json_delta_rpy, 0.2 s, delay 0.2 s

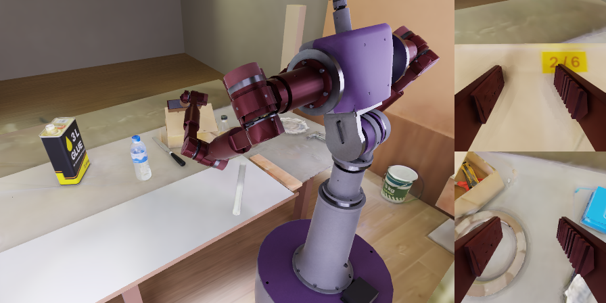R 603 -188 172, 65 16 -74, 24 -97 0, 53. L 814 123 141, 74 -33 -58, -41 -91 0, 49. Camera -460 801 804, 67 -51 -55, -61 -79 0

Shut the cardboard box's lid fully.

{"left": {"position": {"x": 1.9, "y": -0.6, "z": -17.1}}}
